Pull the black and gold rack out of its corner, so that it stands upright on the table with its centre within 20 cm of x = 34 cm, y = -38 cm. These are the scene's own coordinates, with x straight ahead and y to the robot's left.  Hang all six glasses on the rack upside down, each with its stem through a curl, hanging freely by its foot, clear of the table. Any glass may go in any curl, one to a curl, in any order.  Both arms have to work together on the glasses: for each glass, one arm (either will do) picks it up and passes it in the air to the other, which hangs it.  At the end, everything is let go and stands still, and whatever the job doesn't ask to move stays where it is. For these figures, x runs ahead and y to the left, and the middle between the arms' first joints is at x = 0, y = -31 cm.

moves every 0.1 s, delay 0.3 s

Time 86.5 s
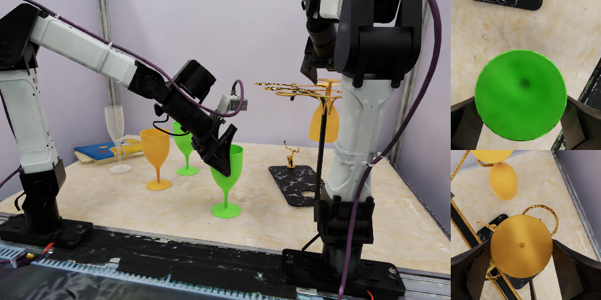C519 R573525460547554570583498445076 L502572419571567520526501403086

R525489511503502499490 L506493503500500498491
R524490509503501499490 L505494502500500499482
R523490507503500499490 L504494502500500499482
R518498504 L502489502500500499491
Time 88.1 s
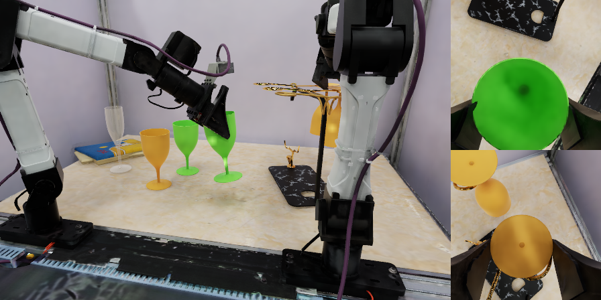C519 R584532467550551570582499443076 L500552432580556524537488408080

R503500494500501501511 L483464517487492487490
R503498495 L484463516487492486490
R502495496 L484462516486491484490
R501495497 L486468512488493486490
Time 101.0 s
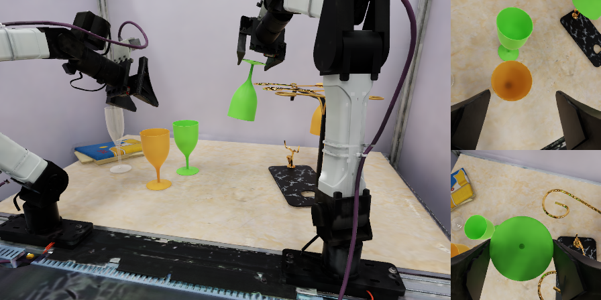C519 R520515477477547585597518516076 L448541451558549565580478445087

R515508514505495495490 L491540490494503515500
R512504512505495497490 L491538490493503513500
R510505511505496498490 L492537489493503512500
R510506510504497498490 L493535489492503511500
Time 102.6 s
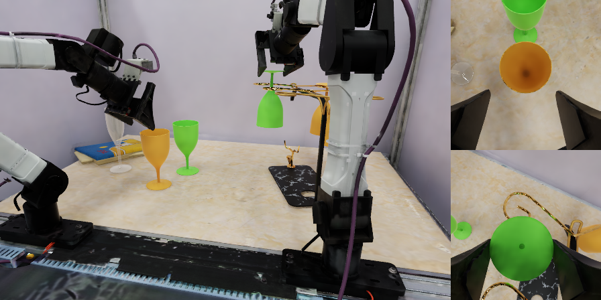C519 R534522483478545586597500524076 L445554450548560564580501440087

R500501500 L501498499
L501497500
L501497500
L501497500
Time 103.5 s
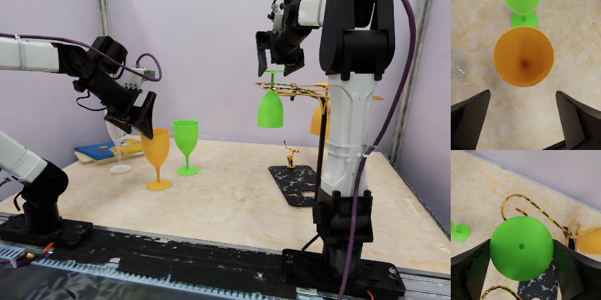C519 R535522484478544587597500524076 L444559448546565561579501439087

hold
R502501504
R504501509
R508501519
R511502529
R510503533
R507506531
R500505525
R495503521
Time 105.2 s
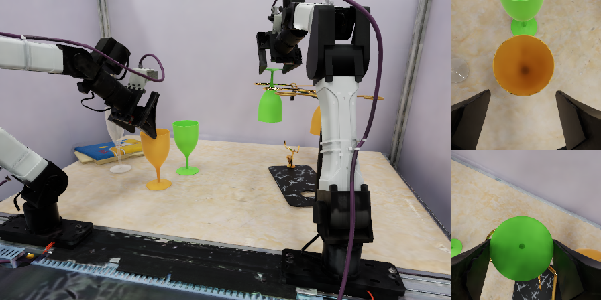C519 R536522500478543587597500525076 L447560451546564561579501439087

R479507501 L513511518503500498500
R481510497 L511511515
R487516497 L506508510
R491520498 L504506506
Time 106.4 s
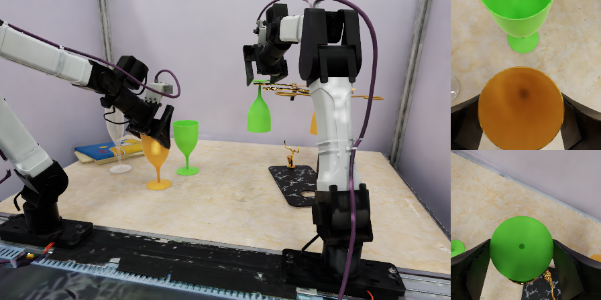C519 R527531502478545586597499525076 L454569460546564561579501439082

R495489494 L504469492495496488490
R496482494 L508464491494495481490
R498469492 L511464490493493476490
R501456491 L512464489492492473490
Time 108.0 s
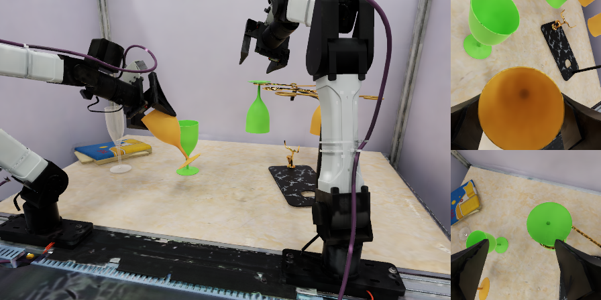C519 R522516490468542585593533518086 L459550451566542562572442462082

R493484489498503531500 L514463491492492469490
R495482489499503531500 L513460495492491469490
R495480489499504531500 L512457499492490469490
R495479489500504531500 L510451506492489469490
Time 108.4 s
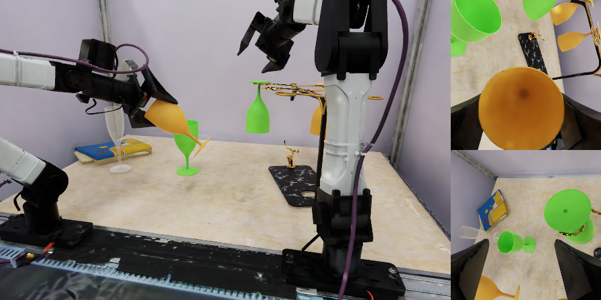C519 R520513485462535586580558512086 L463544448571530564557423473082

R495480489499504531500 L509447511492488470490
R496481490499503529500 L508443517493488472490
R497482492500503527500 L508436521494489474490
R498484494500503523500 L507431522496490475490
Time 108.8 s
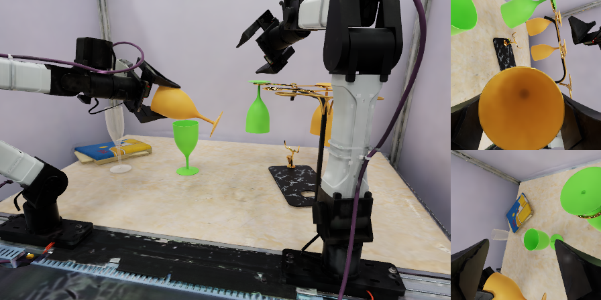C519 R518511480458528586564576507086 L466537446572519566541410482082

R498486495500503521500 L505430524497491478490
R498486495500502520500 L503436523497493481490
R497488496500502518500 L502440522498494483490
R498490497500502515500 L500449519498494486490
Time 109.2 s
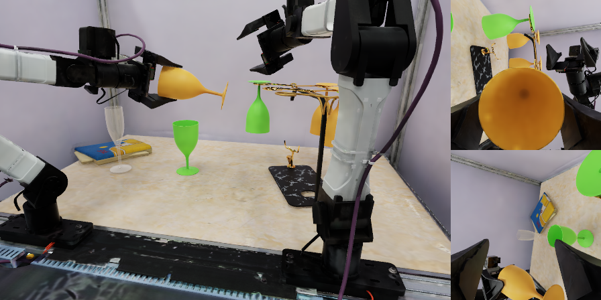C519 R516507475455518588540591502086 L469525452568511573522403494082

R498490497500502514500 L498459516498495489490
R497491497500502513500 L498466514498495491490
R497493497500501512500 L497469512498496493490
R496493498500501511500 L497472510499496493490
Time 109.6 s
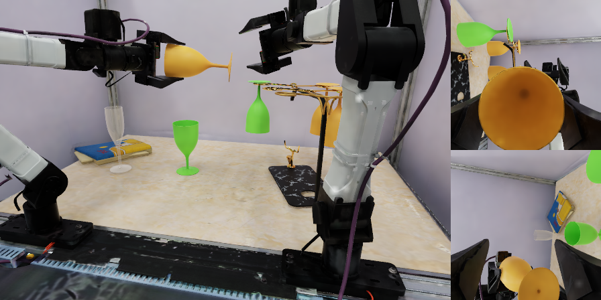C519 R516505473455511589525597500086 L471512458566505575510401498082

R498495499500502509500 L496475509499497494490
R498496500500502508500 L496476508499497494490
R497496499500502508500 L496479506500497495490
R497495498500502510500 L496480504500498496490
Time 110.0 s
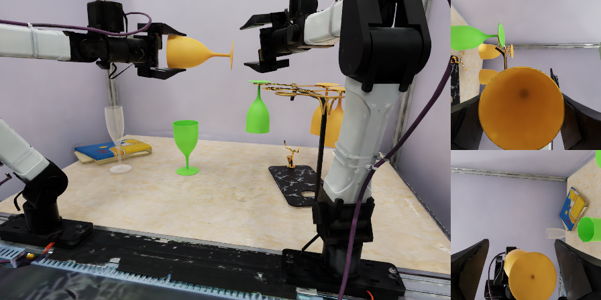C519 R515503470455507589513599499086 L472507461564504577506400500082

R497496498500502510500 L496482502501498496490
R499497500500502507500 L496482502501498496490
R500497503501502504500 L496482502501498496490
R501498504 L496482502501498496490
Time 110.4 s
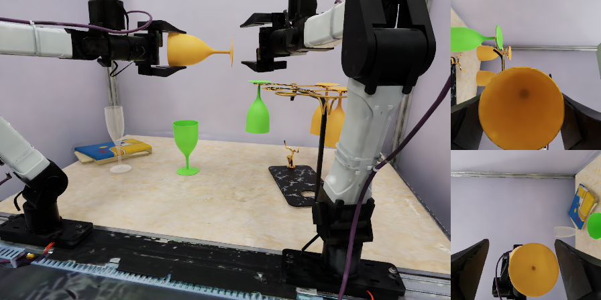C519 R514502469455504589505600498086 L472506462564504577505400501082

R500500505 L496484502501498497490
R500502504 L497490501
R499502504 L498498501
R499503504 L499502500
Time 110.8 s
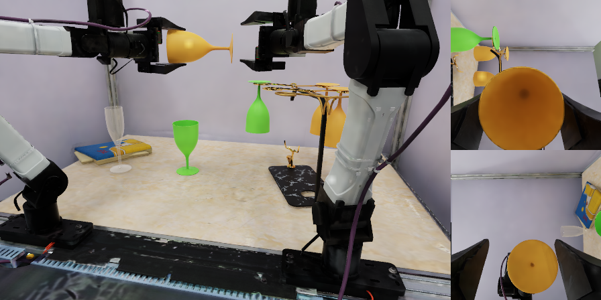C519 R514501468456502590500600498086 L472503463563502578503400500082

R499504503 L500502500
R500505503
R500505503
R500505503
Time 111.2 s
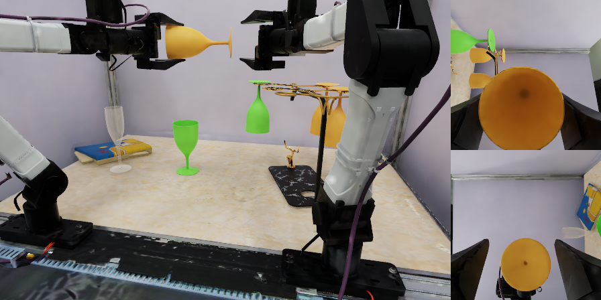C519 R514500468457500590499600499086 L471501463562501578501400501082

R500505503
R500505503
R500503501
hold
hold
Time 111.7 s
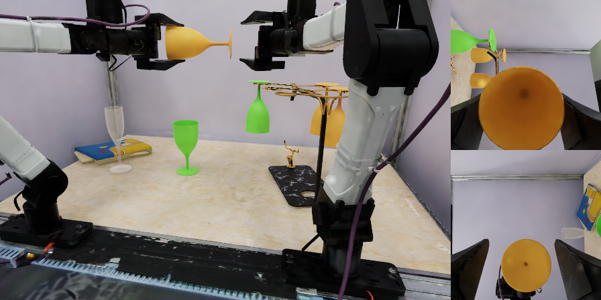C519 R514501468457501590499600499086 L471502463562502578502400501082

hold
R495501497499498500500
R490502495499497500500
R480502491499494499500
R473502488499493500500
R477502490499494499500
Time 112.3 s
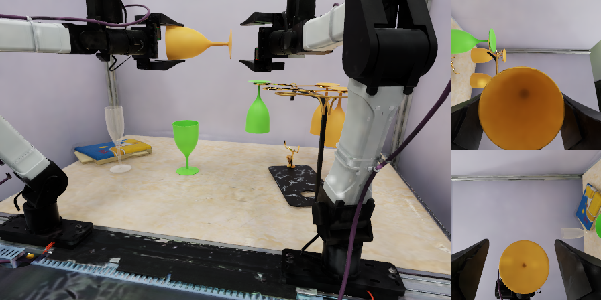C519 R514501469457501590499600498086 L471502463562502578502400501082

R481502491499495499500
R486501493499496499500
R491502490499497500500
R495502488
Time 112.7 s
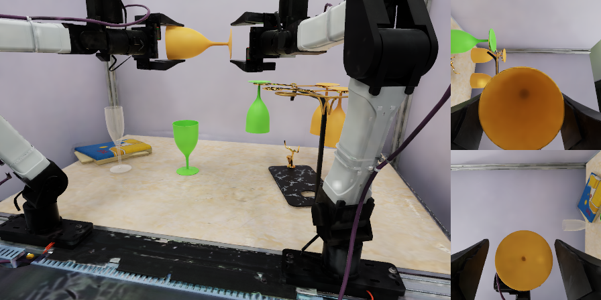C519 R507501466451501587500600498086 L471502463562502578502400501082

R499502487
R501496485
R501491482
R501491485 L500498500
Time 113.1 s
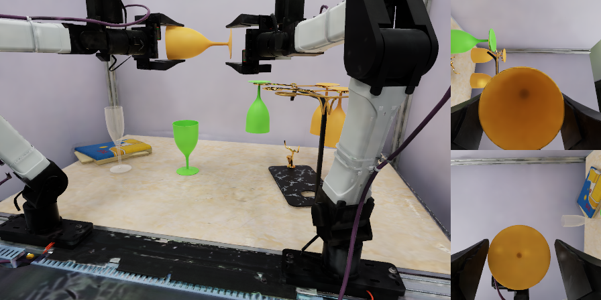C519 R504503465449503586500600497086 L471502463562502578502400501082

R500493488 L500498500
R499496494500499500491
R497498498499499500491
R497498498499499500482
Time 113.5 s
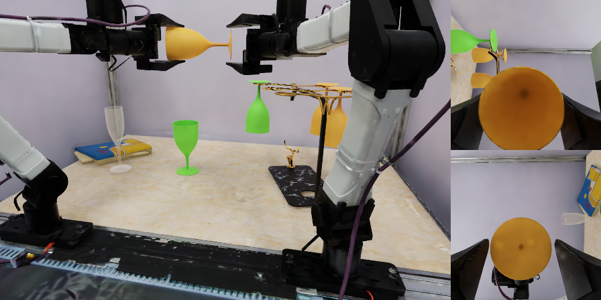C519 R505503463449502586500600498086 L471502463562502578502400501082

R497498498499499500482
R497498498499499500482
R497498498499499500491
R498498498499500500491
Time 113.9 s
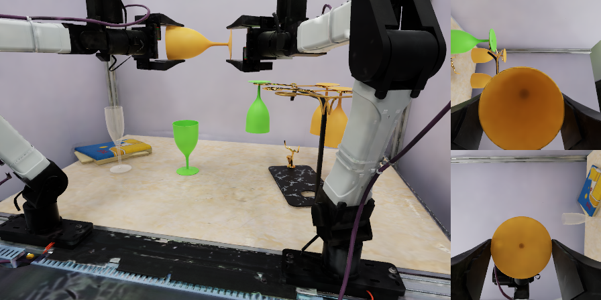C519 R505502462449502586500600498076 L471502463562502578502400501082

R498498498499500500491
R498498498
R498498498
R499498499
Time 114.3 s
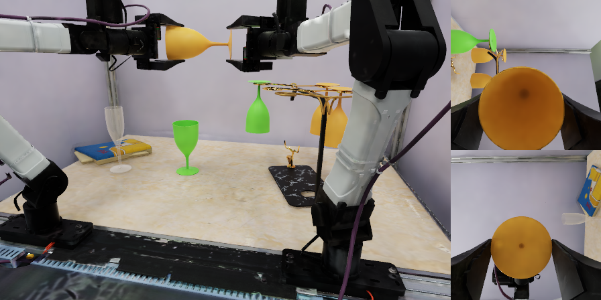C519 R505502462449502586500600498076 L471502463562502578502400501082

R499499499
R499499498
R499499498
R499499499
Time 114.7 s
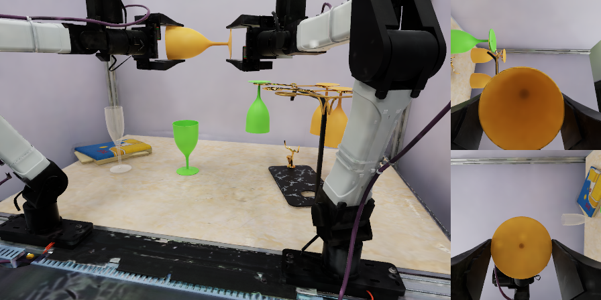C519 R505502462450502586500600497076 L471502463562502579501400501082

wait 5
L500500500500500500514
L500500500500500500506
L500500500500500500506
R501498500 L500502500
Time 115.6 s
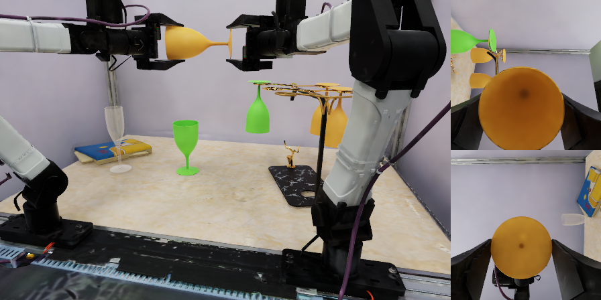C519 R505502462450502587500600497076 L471502463562502579501400501082

R503498501 L500503500
R503498501 L500503500
R509498501 L494503499
R516498502 L488503499
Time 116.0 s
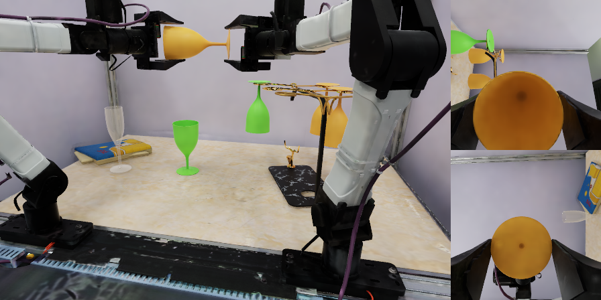C519 R503502462449503586499600495076 L471501463562500579501400500086

R521498500503499497490 L475504499500500502500
R526498499503498494490 L464507498500501503500
R522498496505497488490 L470515497500503507500
R516499494507495483490 L482523496501506511500
R508495489509492480490 L501539497500510519500
R505492487510490477490 L508554501498512525500
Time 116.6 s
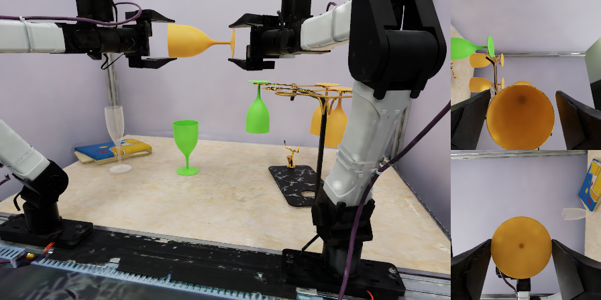C519 R507502461446503584501600496076 L463499465559498581500400497087

R506494487510489476490 L508560504498511529500
R507499488510489475490 L506561504499511530500
R508507490509490474490 L505558502500511531500
R508515492507491473490 L504554501502511530500
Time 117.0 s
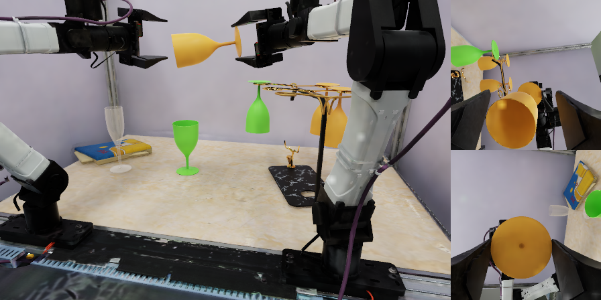C519 R509500458440508579518598504076 L460501465563499578512401489087

R509519493506491473490 L503550500502511530500
R511520493507492473490 L502546500503511530500
R513522493507492473490 L501542500504511529500
R513524493508493473490 L500541500504511529500
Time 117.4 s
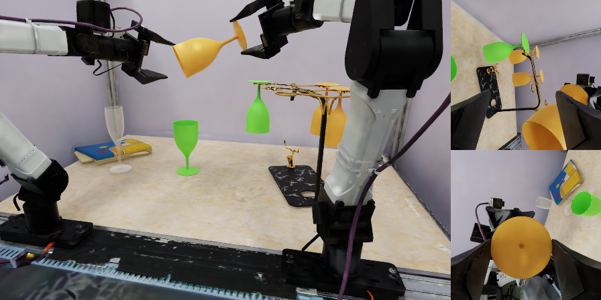C519 R509497453434514573539590517076 L462514467567513573536408484087

R514525493508493473490 L500542500504511529500
R514526493509493472490 L500542499503511529500
R515526494509494472490 L499542499504511529500
R516526495510495472490 L500542498504511529500
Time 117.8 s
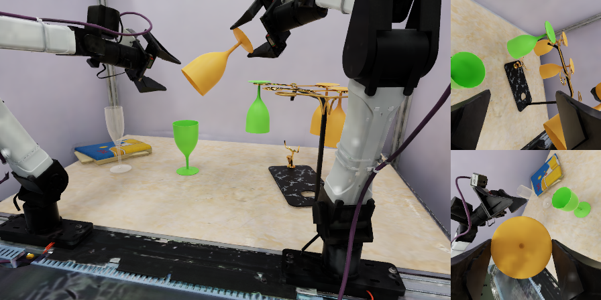C519 R511500449432525569557577529076 L462523470568525569556422474087

R517527496511496472490 L500542498504510530500
R517527495511496472490 L499542499504509530500
R518525494512495472490 L497541500504509530500
R520524492513495472490 L495542500504508530500
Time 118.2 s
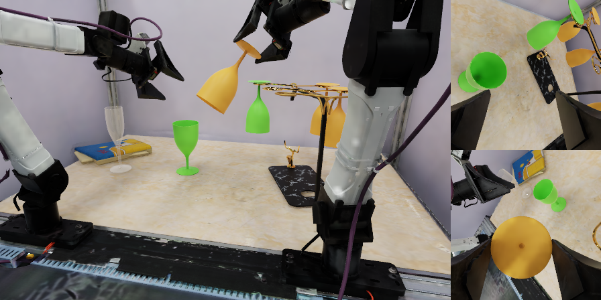C519 R514505446434535566571558540076 L463532471567537565570439462087

R527524493513495472490 L495542501504508530500
R532527495513496471490 L495542501504508530500
R538527501511497475490 L495538500503507528500
R540526506509499480490 L494533500503506524500
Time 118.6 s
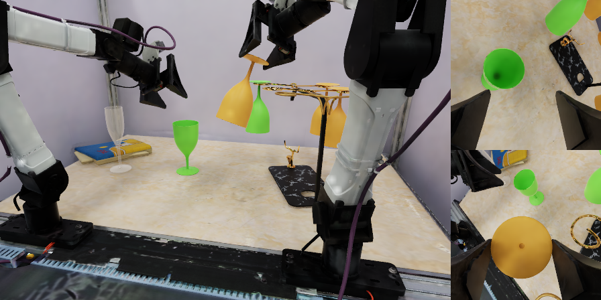C519 R517511444439544566579535550076 L464542473562548563579461452087

R541522510507501485490 L493528498502505521500
R534518509505500488490 L493523498501504517500
R525513507504499492490 L494520497500503514500
R519510505503499495490 L494519496498502512500
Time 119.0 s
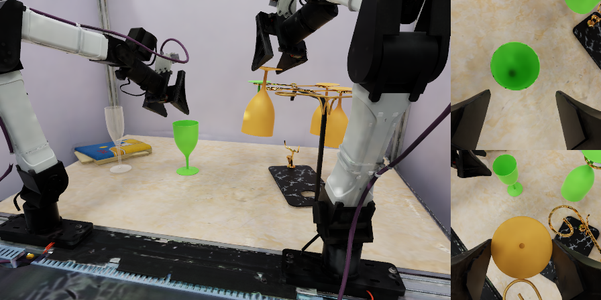C519 R526516443446549568582512556076 L465551474554557562581483444087

R516511505 L495517495498501510500
R514512505 L495516494497501509500
R513512505 L496515493497501508500
R513512506 L496515493497501508500
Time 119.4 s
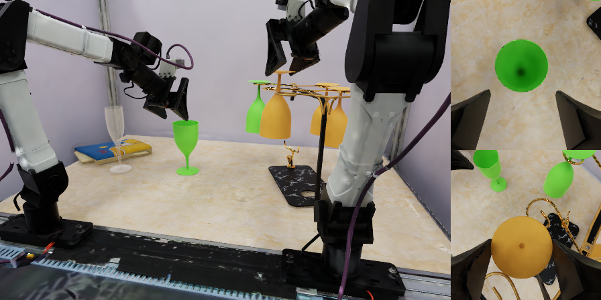C519 R533518445450549571582503557076 L464554476550559563581494441087

R512513506499500499490 L496516493496501508500
R511514506 L496515493496501507500
R508513505 L496514493496501506500
R506513505 L496512493496500505500
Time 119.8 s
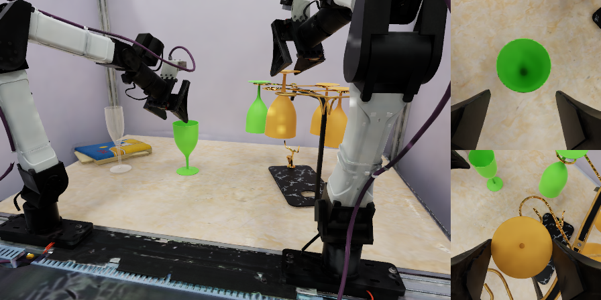C519 R536517445450548572582501557076 L464555476549560563580498440087

R505513505497500501490 L497512492495500504500
R505514505497501501490 L497511492495500504500
R505513504497501501490 L497512492495500504500
R505513504497501500490 L497511492495500504500
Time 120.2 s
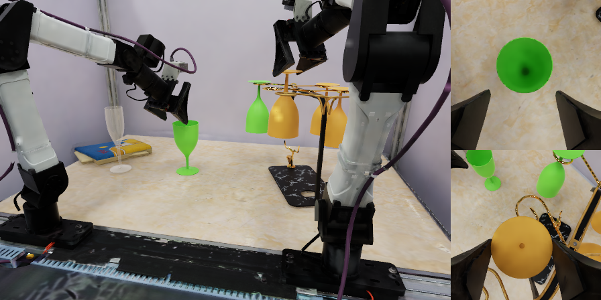C519 R537517445450548572582499557076 L464556476548561563580500440087

R504511504 L497508494496500503500
R503507504 L498505496
R501503503 L499501499
R501499502 L500499500
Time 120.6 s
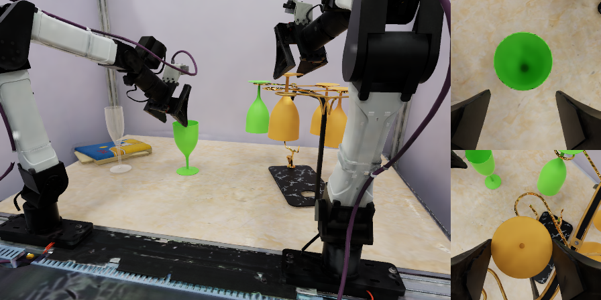C519 R538520446450549571582501557076 L464558475546564561580500439087

R500497501 L500498501
R500497501 L501497502
L501497502
L501498501
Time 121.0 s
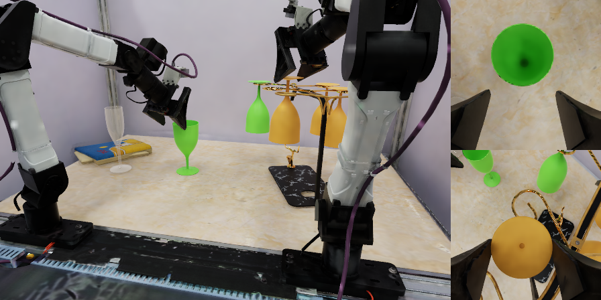C519 R538521446450550570582502557076 L463559474545566560580501439087

hold
hold
hold
R502498505
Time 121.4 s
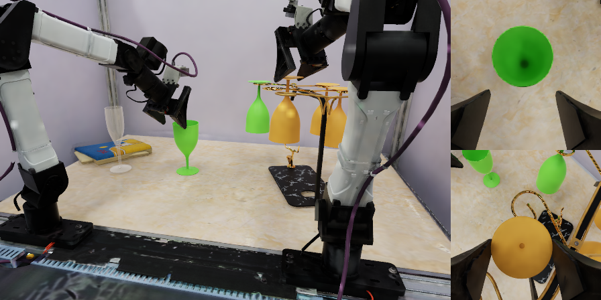C519 R538521447450550571582501557076 L463559474545566560580501439087

R504497511
R508496521
R510493529
R508491529
R504491526
R496491521
R491490518
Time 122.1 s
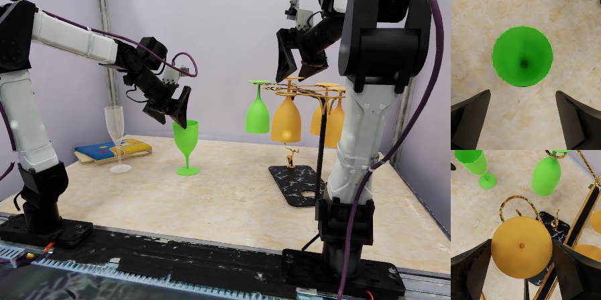C519 R541522453450551570582502557076 L463559474545566560580501439087

R486491516 L502503503
R482492514 L504505506
R479492513 L508513513
R479492513 L513519519
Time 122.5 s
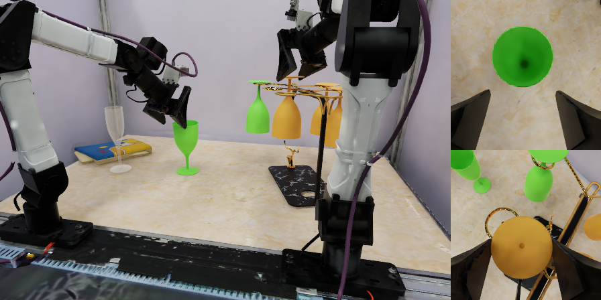C519 R542522459451551570582502557076 L463559474545566560580501439087

R480492511501503500490 L515521523
R480492510501504500490 L516517525
R485499507501504500490 L516509525503500498500
R489505506501504500490 L516503525504500497500
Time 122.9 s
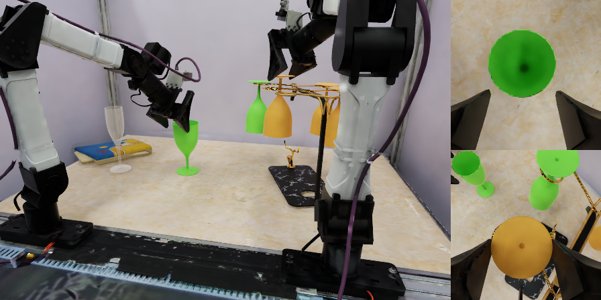C519 R535522462448551569581502559076 L466564477545567559580501439087

R495512505501504500490 L514500522504499497500
R498520502500503500490 L511500518504499497500
R498517500 L507497513503500498500
R497509499503502500490 L505494510503500498500
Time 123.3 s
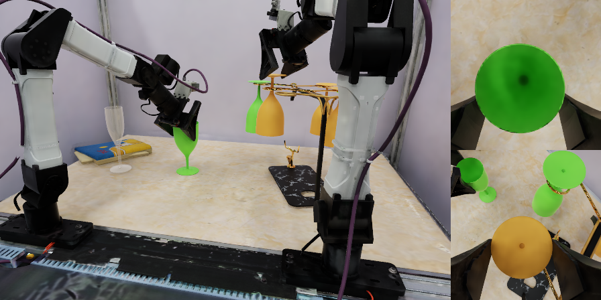C519 R531523464449550570581501559076 L470571482544568559580500439087

R498501498503503500490 L503493508502500498491
R498501498 L503493507502500499491
R498501497 L502494506502500499482
R498501497 L502494506502499499482
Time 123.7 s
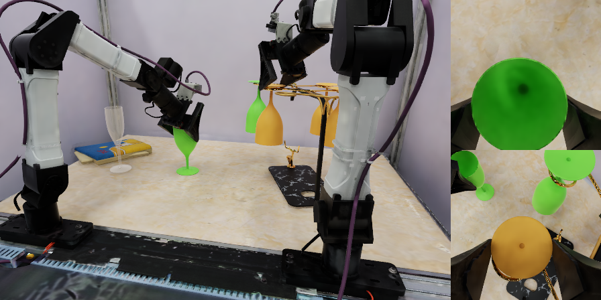C519 R531529465449550570581501558076 L471572484545567559580500439086

R498501497 L501494505501500499491
R498501497 L501495504501500499491
R499501497499502499514 L500496503501500499491
R499501496499501500512
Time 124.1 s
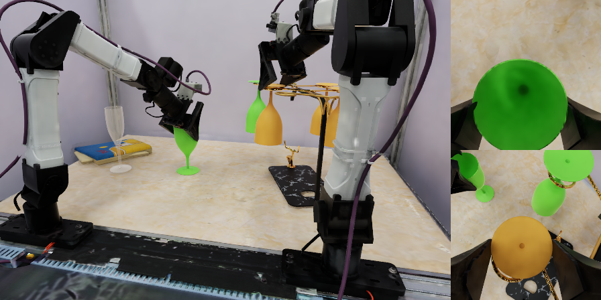C519 R531529465449549571581501558076 L472572485545566560580500439081

R499501496499500500511
R500499497
R500496498
R500496498
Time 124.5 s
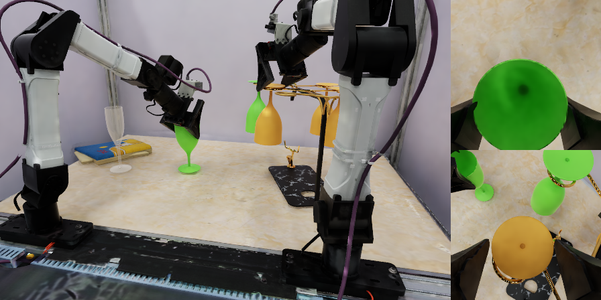C519 R530530465451550571582501557086 L472570486546565561580500440081

R500497498
R500498499 L499495500
L499489499
R500492499 L499479498499499497490
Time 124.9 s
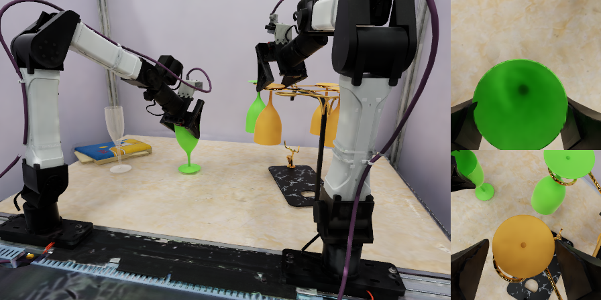C519 R531530465451550571583501556086 L472570486546565561580500440081

R501485498 L498470497498498494490
R501469497500500501500 L497466495496496489490
R501457497501500502500 L496465492495494484490
R500463498500500503500 L498470491494495484490
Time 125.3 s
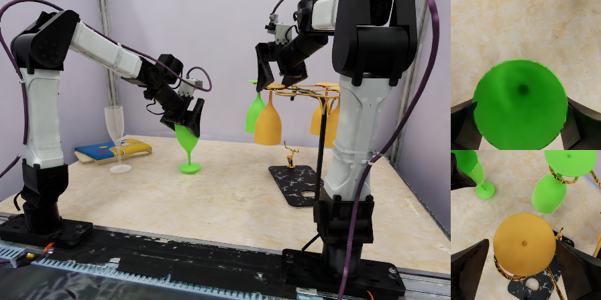C519 R531530464451551571583501556086 L473569486546565561580500440081

R492473502495502507500 L500473489494495483490
R484483505490503512500 L501478488493496483490
R478482509488504515500 L500479487492496482490
R472477509488505520500 L499477486491495479490
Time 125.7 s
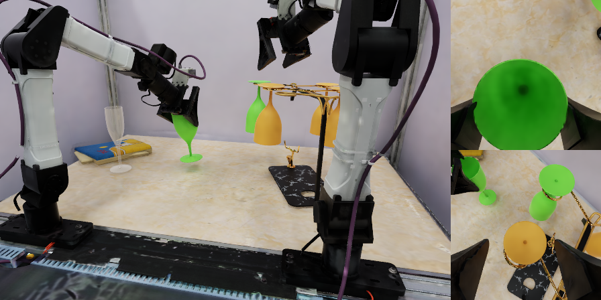C519 R531513463451545575583498556086 L471561487549561563582491444081

R471473508488506523500 L498475485490494476490
R475478508488508526500 L500474485490493473490
R479484509487508528500 L501472486490493471490
R483493509487509529500 L502471486490493471490
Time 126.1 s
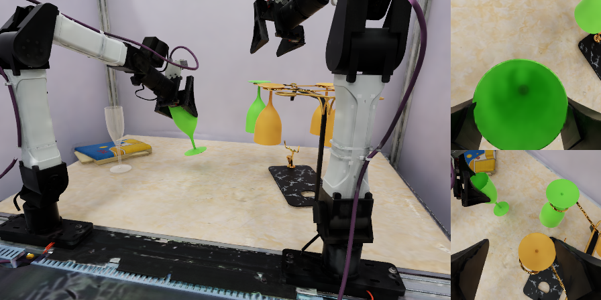C519 R525504464448542574584512553086 L470554486555556563583476450081

R485493512489509529500 L503470486491494470490
R487495512491509529500 L503470487491494470490
R489492509493508530500 L502470487491494470490
R492486506495509530500 L502469488491494470490
